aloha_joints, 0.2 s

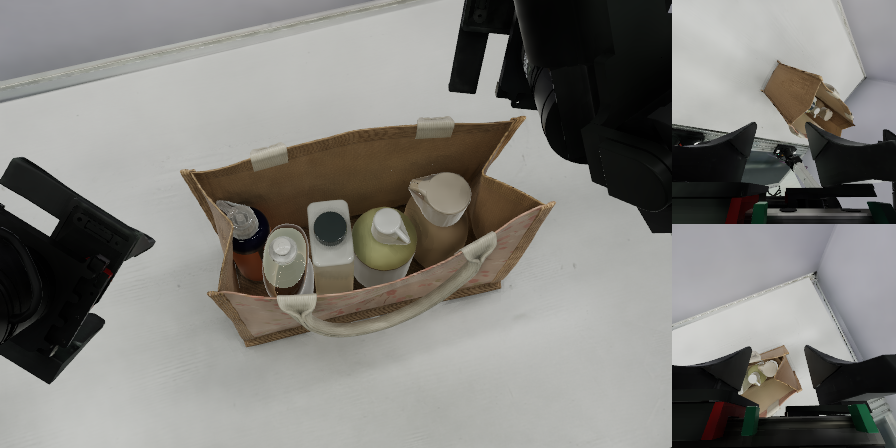R joints 21 101 122 -61 35 25, 430 -232 366, 79 -30 -54, -36 -93 0, 88. L joints -21 98 122 -83 -3 -62, 339 153 321, 48 -14 -87, 56 -72 42, 77. Camera 163 4 818, 33 -8 -94, -25 -97 -1
[-0.365, 1.715, 2.122, -1.452, -0.051, -1.082, 0.87, 0.362, 1.759, 2.138, -1.073, 0.604, 0.445, 1.00]

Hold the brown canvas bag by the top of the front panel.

[-0.320, 1.745, 2.143, -1.531, 0.144, -1.224, 0.71, 0.362, 1.759, 2.138, -1.073, 0.604, 0.445, 1.00]
